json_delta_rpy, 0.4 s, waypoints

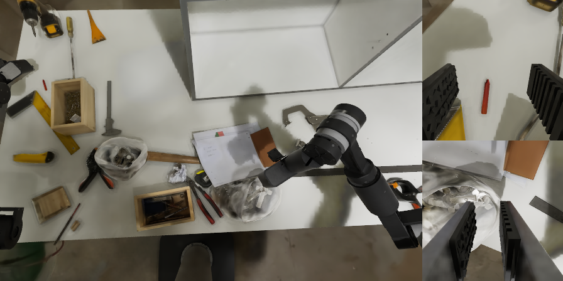R 464 -260 193, 0 -1 -100, 51 -86 1, 17. L 839 594 97, 63 14 -77, 47 -85 23, 52. Camera 381 -52 870, 25 -3 -97, -1 -100 3

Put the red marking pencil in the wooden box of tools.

{"right": {"position": {"x": -0.1, "y": -0.1, "z": -0.2}, "grip": 0.20}, "left": {"position": {"x": -3.7, "y": 4.0, "z": -54.8}, "rotation": {"roll": 12.6, "pitch": 4.4, "yaw": -13.1}, "grip": 0.95}}
